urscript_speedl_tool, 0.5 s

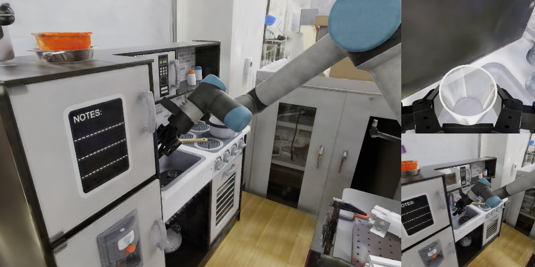R -146 366 713, -66 67 -33, -44 1 90, 48. Camera 440, 0 39 92, 100 0 0

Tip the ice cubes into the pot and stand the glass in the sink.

speedl(in_tool([-0.033, 0.015, 0.041, 0.00, 0.00, 0.00]), a=5)
rq_move(231)
